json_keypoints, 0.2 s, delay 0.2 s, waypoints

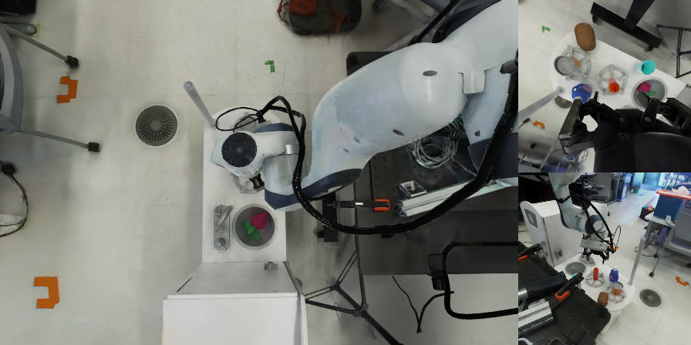R 610 43 169, -4 -4 -100, -46 89 -1, 87. Camera 581 166 1035, 0 -13 -99, -100 -3 0
{"arm": {"points": [615.1, 46.9, 288.7, 635.2, -5.0, 169.6, 585.3, 90.1, 168.2]}}

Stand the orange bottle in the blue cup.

{"arm": {"points": [623.2, 51.7, 279.3, 644.7, -0.3, 160.5, 592.9, 93.8, 158.5]}}
